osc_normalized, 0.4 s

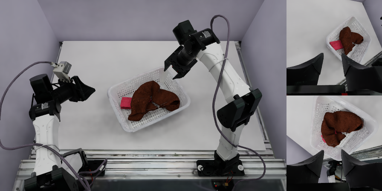R 352 -86 252, 29 16 -94, -62 -71 -32, 45. L 280 268 235, 76 -53 -39, -35 -83 44, 45. Camera -166 32 953, 50 0 -87, 0 -100 0

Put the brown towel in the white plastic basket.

[-0.022, -0.069, 0.022, -0.014, 0.010, 0.000, -0.10, 0.000, 0.000, 0.000, 0.000, 0.000, 0.000, -0.10]
